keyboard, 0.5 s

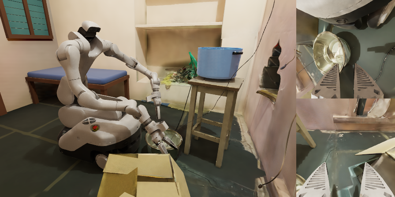R 154 666 811, 62 70 -35, -45 -4 -89, 118. L 92 654 1288, 9 87 -49, -15 50 85, 50. Camera 899, 0 34 94, 100 0 0

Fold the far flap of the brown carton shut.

R> d29 f34 s17 z2
